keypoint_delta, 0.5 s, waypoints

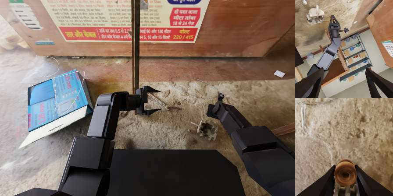R 385 741 319, 8 96 29, 95 2 -32, 34. L 44 505 282, 93 30 20, -5 -43 90, 74. Base. Camera 802, -1 86 50, 100 1 0

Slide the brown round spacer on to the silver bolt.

R483463483489489510426495535 L495502500501503500499504500 B500500500
